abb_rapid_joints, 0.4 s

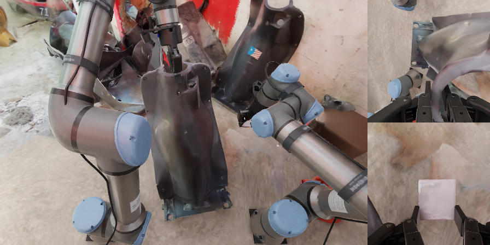R joints -60 -71 -119 -74 97 25, 371 -250 245, 3 15 -99, 9 -98 -15, 49. L joints -101 -109 -43 -149 73 -113, 391 54 484, -53 -19 -83, 80 22 -56, 17. Camera -134 40 980, 57 -2 -82, 1 -100 3
T_ROB_R: MoveAbsJ [-59.7,-70.7,-119.4,-74.1,96.7,24.6], vmax, fine, tool0;
T_ROB_R: g_MoveTo 49.1;
T_ROB_L: MoveAbsJ [-101.4,-109.1,-42.7,-149.0,73.4,-113.5], vmax, fine, tool0;
T_ROB_L: g_MoveTo 17.1;

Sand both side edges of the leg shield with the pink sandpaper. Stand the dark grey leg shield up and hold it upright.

T_ROB_R: MoveAbsJ [-57.9,-71.6,-117.0,-74.0,98.0,21.3], vmax, fine, tool0;
T_ROB_R: g_MoveTo 38.0;
T_ROB_L: MoveAbsJ [-100.4,-106.9,-41.5,-147.9,74.6,-114.4], vmax, fine, tool0;
T_ROB_L: g_MoveTo 0.3;
